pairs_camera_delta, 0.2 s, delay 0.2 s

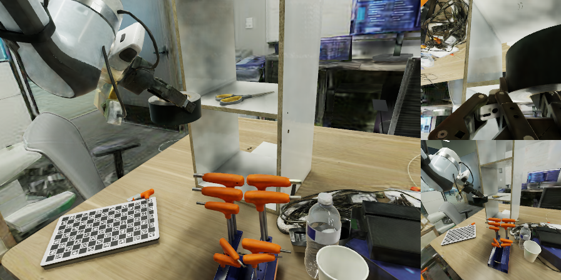R -57 -82 644, 70 39 61, -52 -32 80, 32. Camera 553, -9 -91 -41

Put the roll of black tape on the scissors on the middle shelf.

position x=+2 y=-5 z=-2 rotation rx=+0.5 ry=+1.0 rz=-1.1 grip=-32
